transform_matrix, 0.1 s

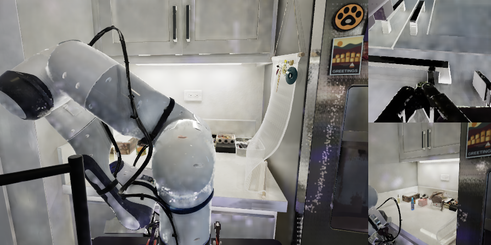R 319 168 -170, 36 -15 -92, 13 99 -11, 56. Camera -408 3 414, 98 0 -21, 0 -100 0
matrix: -0.922 0.134 0.362 0.319 0.085 0.985 -0.148 0.168 -0.377 -0.106 -0.920 -0.170; gripper: 0.056

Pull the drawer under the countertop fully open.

matrix: -0.922 0.132 0.365 0.297 0.083 0.985 -0.148 0.172 -0.379 -0.107 -0.919 -0.170
